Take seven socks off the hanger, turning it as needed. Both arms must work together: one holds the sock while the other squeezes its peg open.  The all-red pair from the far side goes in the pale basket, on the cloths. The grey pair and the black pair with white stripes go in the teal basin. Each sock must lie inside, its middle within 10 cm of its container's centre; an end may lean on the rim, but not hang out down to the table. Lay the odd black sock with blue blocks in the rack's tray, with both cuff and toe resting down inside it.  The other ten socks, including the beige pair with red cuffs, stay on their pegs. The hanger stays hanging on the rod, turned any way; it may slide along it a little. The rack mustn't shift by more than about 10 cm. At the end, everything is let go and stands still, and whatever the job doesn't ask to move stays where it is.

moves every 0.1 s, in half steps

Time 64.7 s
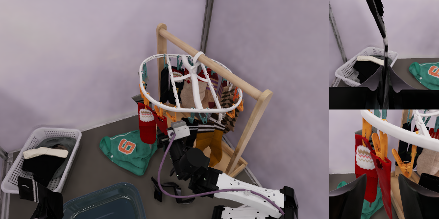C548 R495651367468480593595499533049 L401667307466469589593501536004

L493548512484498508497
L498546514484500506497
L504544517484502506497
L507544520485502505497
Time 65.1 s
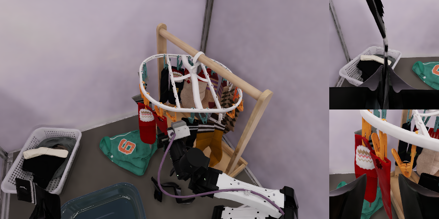C548 R496651367468480593595499532049 L400668306465470589593503537004

L507542520485502505497
L505540519488502504497
L505540519488502504497
L506538518488502504497
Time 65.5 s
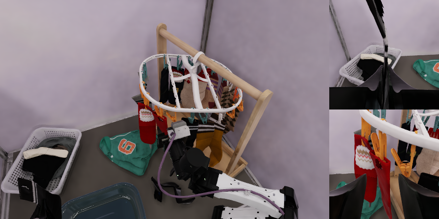C548 R496651367468480593595499532049 L400670307466472590593505537004

L507528514490502502497
L505516509493502501497
L501504503
hold
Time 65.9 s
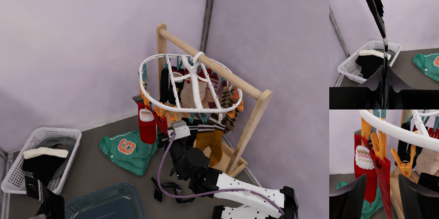C548 R496651367468480593595499532049 L401673308467475591593508536004

L499496497
L499496497
L497496497
L497494497
L496496498
L499496497
L499496497
L498496499
L496496498
L503526499497500503497
L511554500491502507497
L512558503491502507497
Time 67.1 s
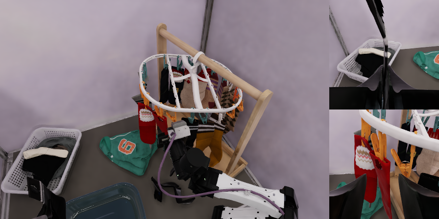C548 R496651367468480593595499532049 L401677308468477592593509535004

L517570505486504512497
L517572505484506513497
L514558504486504512497
L520564504483506515497
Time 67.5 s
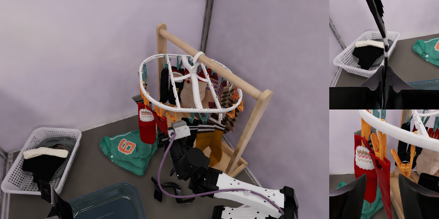C548 R496651367468480593595499532049 L403687309471482594594516532004

L527574507478508517497
L526574506478508517497
L532576507471508523497
L536574508468508525497
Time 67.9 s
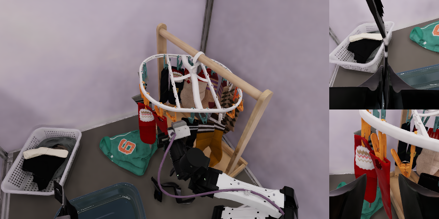C548 R496651367468480593595499532049 L408696310477490597594525525004

L546580510461512531497
L547592511456510533497
L544592510453510535497
L543586507456510533497
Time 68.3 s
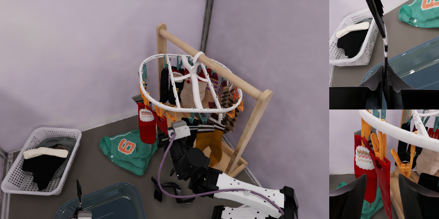C548 R496651367468480593595499532049 L417709313486509599590542509004

L541580506458510532497
L541566506461510531497
L544556510464510528497
L547548513465510527497
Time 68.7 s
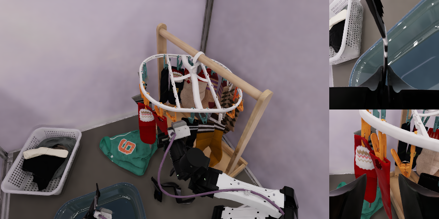C548 R496651367468480593595499532049 L423724313489531594580558490004

L548548514468510524497
L549550512467510523497
L536530508479506513497
L537522509480506511497
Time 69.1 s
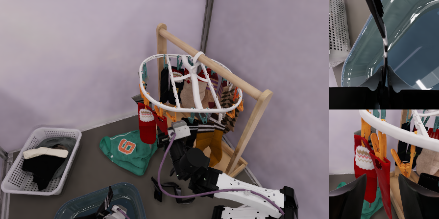C548 R496651367468480593595499532049 L429733315488547588571566474004

L540518508484508508497
L546520510480510511497
L536514507486508507497
L531510504487506505497
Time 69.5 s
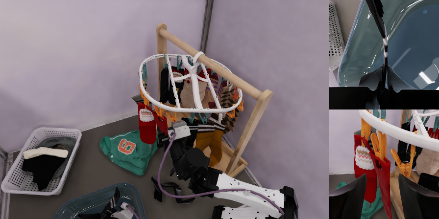C548 R496651367468480593595499532049 L433737316488554583566567466004

L529508503490504504497
L531508504489504506497
L531508504489504506497
L527506503490504504497
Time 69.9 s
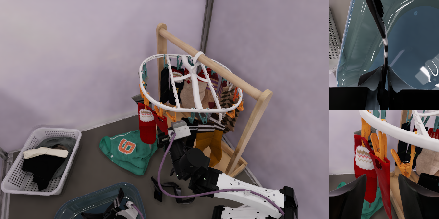C548 R496651367468480593595499532049 L437739317487558580563567461004

L524504504490504504497
L524506504490504504497
L522504500492504503497
L518502499495504502497
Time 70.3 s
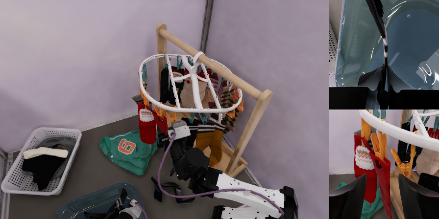C548 R496651367468480593595499532049 L439740317487562578560567457004

L513498499
L511496500
L511496500
L511494500
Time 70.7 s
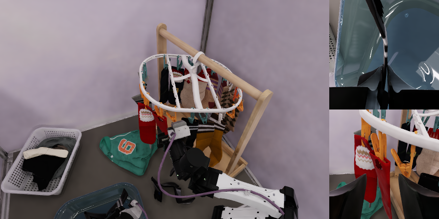C548 R496651367468480593595499532049 L439741317487562577560567456004

L510494502
L506496500
hold
hold
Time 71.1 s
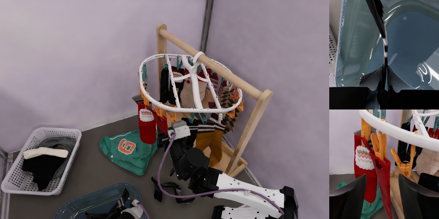C548 R496651367468480593595499532049 L440740317488562577560567455004

hold
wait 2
L497500501500500500521
L497500501500500500521
L500500500500500500519
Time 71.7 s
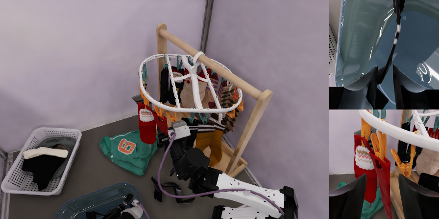C548 R496651367468480593595499532049 L440740317488562577560566455023

hold
hold
hold
hold
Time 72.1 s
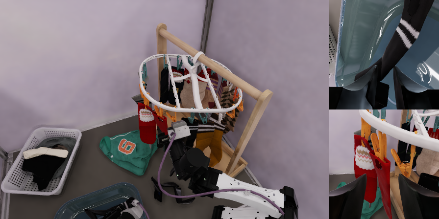C548 R496651367468480593595499532049 L440740317488562577560566455024

R510498480499496502500 L501480481
R519496460498492499500 L505458463
R533494447498490499500 L507430453502502494500
R540498441496490498500 L501406455506502490500
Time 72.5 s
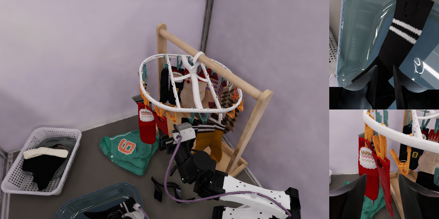C548 R497649363466479591593502535049 L443737313491564576559565452024

R535510458496494494500 L491420466506498492500
R531524467496494488500 L484424476504502486500
R531532472497494481500 L483428484503508482500
R528534475497494481500 L486434488501510481500
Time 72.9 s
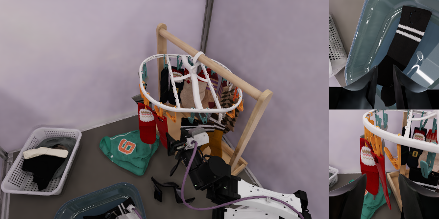C548 R505646356462477590591506540049 L443722309501560580565560454024

R540526478496492483500 L498422499503516471500
R547524481496490483500 L508420506503520467500
R554524490496488483500 L520428519505526463500
R557520498495484485500 L533434529506530459500
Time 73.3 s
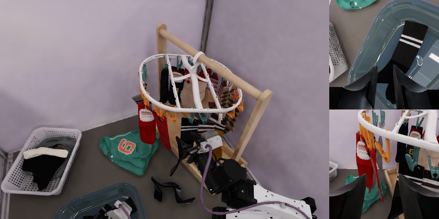C548 R514646354459479589590503542049 L443711310515557581572549452024

R558512511496482488500 L552446548507534457500
R550508515495476491500 L568450561511536453500
R529516514491466490500 L581446571515538450500
R507520509488452493500 L586440575521538446500
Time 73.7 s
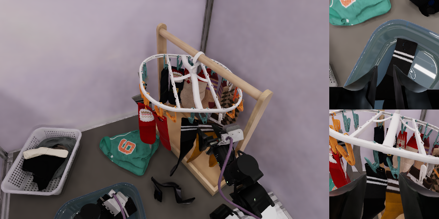C548 R532645361468478592595499533049 L448709318534553578575534444024

R475516492489446495500 L587432578523538445500
R462508482492448499500 L586424579525538441500
R455502477493454501500 L585420577525536441500
R443494470497458503500 L583414576525536439500
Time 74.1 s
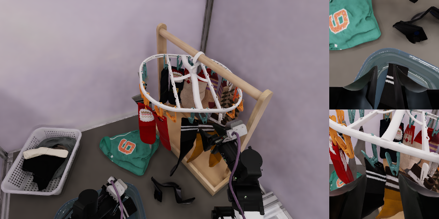C548 R531648362455484588589500545049 L457707329554541574574518436024

R457488473501472503500 L581408575528534438500
R476486484503486503500 L578404574528534438500
R488486488504492502500 L574404572530532439500
R494486493 L573402569530532439500
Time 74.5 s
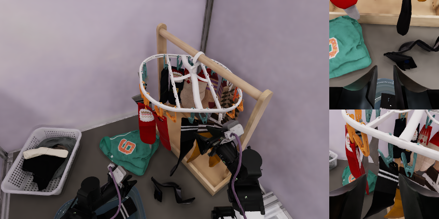C548 R527648360447484583584501554049 L467703341570523568569502428024

R502488496 L574400566530532439500
R504492500 L573400563529530441500
R504498502 L556408543528524453500
R504498502 L554412536529522458506
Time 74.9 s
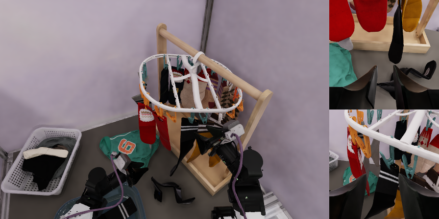C548 R527647359446483583584500554049 L477698351579502561561490421025

R504500502 L558418533525520461506
R504500502 L563424537525518461505
R504500502 L562438528521518465507
R504500502 L557446515519516471507
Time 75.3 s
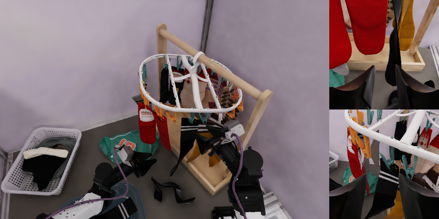C548 R527647359446483583584500554049 L486693358582486555554485417034

R504500502 L546446509516514476505
L536448507517510479500
L529456503516510483500
L523466501512508486500
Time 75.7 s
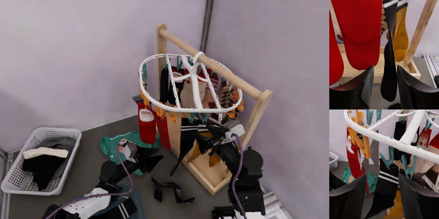C548 R527647359447483583584500554049 L491689361583477551549484414036

L521472502511506489500
L520472500511506489500
L520472500511506489500
L519476501511506489500
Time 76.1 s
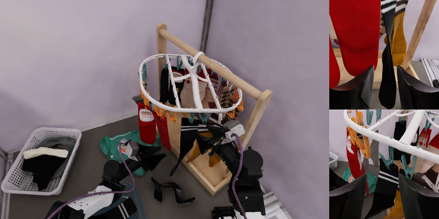C548 R527647359447483583584500554049 L494688362583474549546483413036

L513480499508504492500
L510480498509502495500
L504478495509502495500
L504478495509502495500
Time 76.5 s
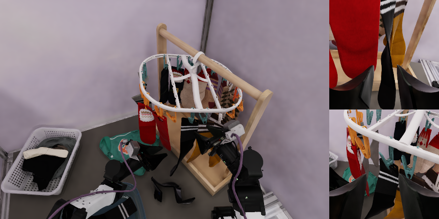C548 R527647359447483583584500554049 L495688362583473548545483412036

L502478496509502495500
L502482496508500497500
L502486496508500497500
L503492497
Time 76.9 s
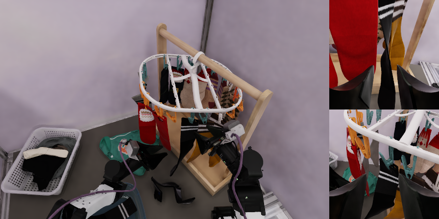C548 R527647359447483583584500554049 L495686362583470547545484412036

L503494499
hold
hold
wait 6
R487508525508498506500 L523502512499492502500
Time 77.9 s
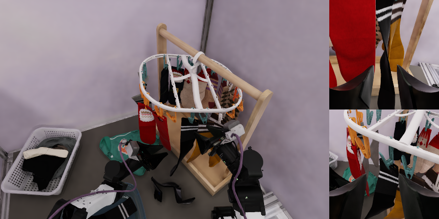C548 R527646359447482583584500554049 L496685362583469547544485412036

R477516551517500511500 L549502523499486502500
R467526575524500516500 L569504533499482502500
R466532587525502519500 L574510540497478503500
R478508580522508516500 L561514547494480504500
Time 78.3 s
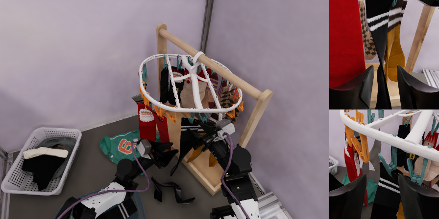C548 R522653369446475580583501556049 L508683364580466549548487413036

R484486558519508512500 L546512552494480504500
R492468525518506510500 L524510540494486504500
R491474516512504507500 L519510536494490504500
R490478513509502504500 L520508530493494506500
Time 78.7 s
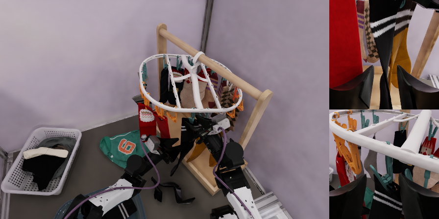C548 R520651375449468580584501554049 L513683370577467554553486416036

R488488519 L523506527496496505500
R488490519 L524508521496496505500
R488492519 L519510517496498505500
R490488513 L517512516494498504500
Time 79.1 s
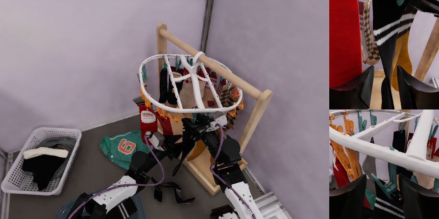C548 R518652379449470581584503554049 L517682373577467555554486417036

R492486510506500500500 L515510515494498504500
R491480505508500501500 L514508514496498505500
R491482505508500501500 L512508512496498505500
R492484503506500500500 L511508509496498505480
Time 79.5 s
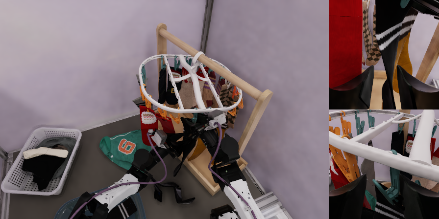C548 R517652380450469580584503554049 L518681375576467555554486417034

R494486500 L510510508496498505480
R496486498505500498460 L506510507496500505469
R496486498505500498460 L504512506497500503483
R494490498505498498471 L500512504497500503491
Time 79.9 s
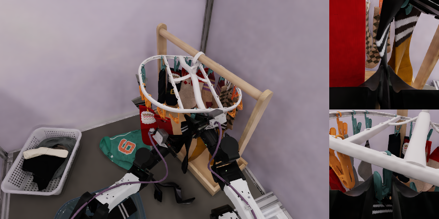C548 R518651381451468581585503552021 L519681375576467556554486417004

R491494496503496497488 L500516504
R491494496503496497489 L501512503
R493494497503496499489 L499508502
R495492496 L499508502
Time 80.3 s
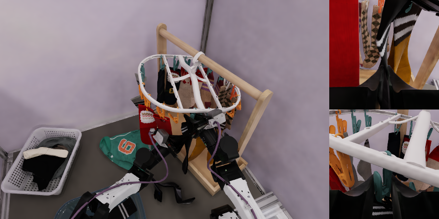C548 R517651381451468581585503552021 L520682376577469556554486417004

R496492494 L499506502
R496492494
R496492494
R496492494
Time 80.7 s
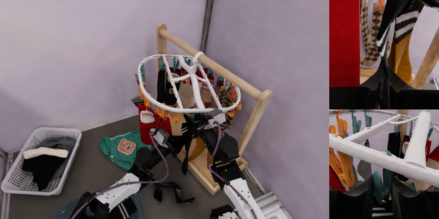C548 R517651381451468581585502552021 L520683376577470556554485418004

R495494496
R497494497
R497496497
R497496497
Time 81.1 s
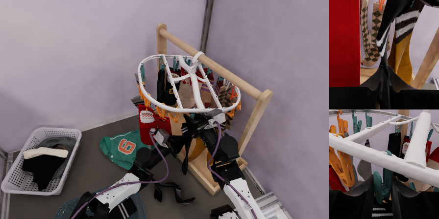C548 R517651381451468581585502553021 L520683376577470556554485418004

R497496497
R499496497
R499496497
R499496497
R499496497
R499496497
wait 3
L490510494
L480524485
L463508474503494503497
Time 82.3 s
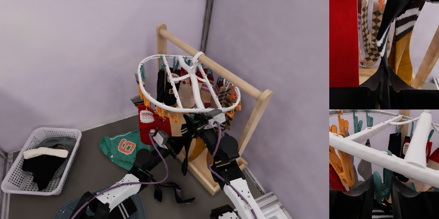C548 R517651381450468580585502553021 L519686375577471557555485418004

L447484465502490505497
R501496498503500499507 L437430459508486506497
R502496496 L428374455514484502497
R502496496 L443380465515486500497
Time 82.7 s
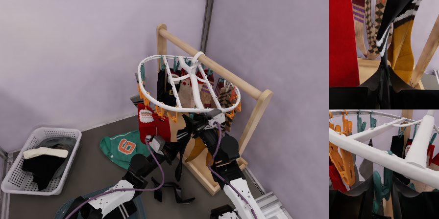C548 R516649379448466578583501556022 L513683369576474560559488420004

R509500499498504499514 L442404467510484502497
R514508504496508500506 L443438472503482508497
R518520514491512501500 L456460471501488509497
R524530521486516503507 L445456466501484509497
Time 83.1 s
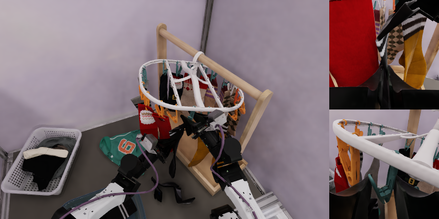C548 R514645376444462573580497560031 L506672366572472564564492424004

R523534523484516502508 L434458461501480507497
R523534523482516501507 L437472463499482508497
R524536525482518501512 L426478460500478506497
R526538526482518501512 L419486462500474506497
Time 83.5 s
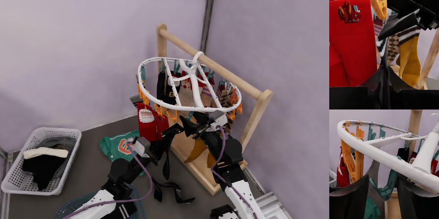C548 R515644375443461572580496560045 L498667360567473569570496429004

R525540528480518500508 L416504463495472507497
R531542513480518500500 L411508463496470505497
R539546499478518500500 L407508463498468506497
R543548490478518500500 L407514463498468506497
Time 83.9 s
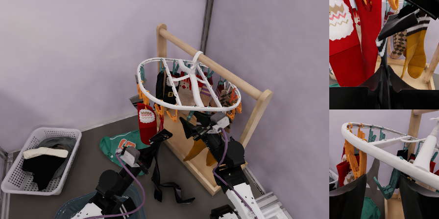C548 R516641371443458571580495560049 L486668353559475577579497438004

R544556488476518501500 L406514461498468504497
R541570495470518498500 L403512462498468504497
R538584507466518499500 L403516464498468504497
R537594511461518499500 L401512463498468504497
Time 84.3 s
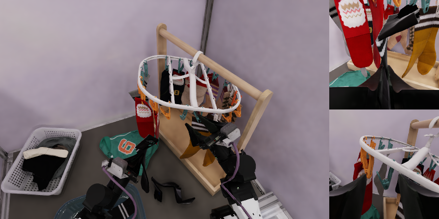C548 R520636360444452567580490559050 L474668347548475584587499450004

R536598513459516500500 L401514463498466504497
R534604517457516499500 L403520462496468505497
R528604531454516500500 L403524462495466507497
R520602545455514503500 L401526463495466507497
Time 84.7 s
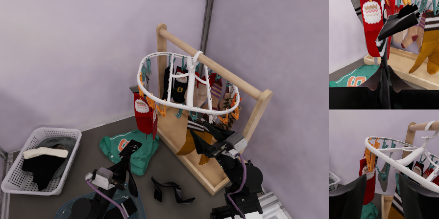C548 R523636354444452568581488558050 L461667340536473589593500463004

R515602556455514503500 L404530464493466506497
R516598561455514503500 L403532464492466508497
R517594559457514504500 L405532462491466507497
R517590557459516505500 L405536462491468507497
